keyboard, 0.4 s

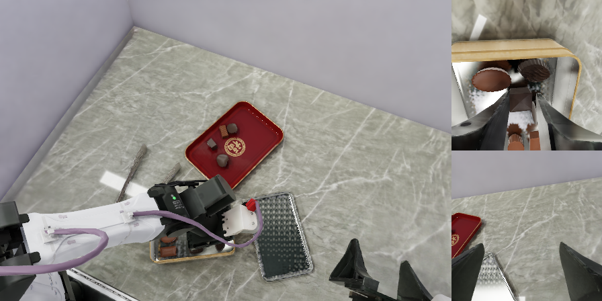R 251 541 42, 37 0 93, 92 18 -36, 89. L -46 745 105, 39 92 -10, 11 -15 -98, 33. Camera 773, -1 92 40, 100 1 0

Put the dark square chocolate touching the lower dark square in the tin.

L> d6 r52 w49 k3 q29 l1
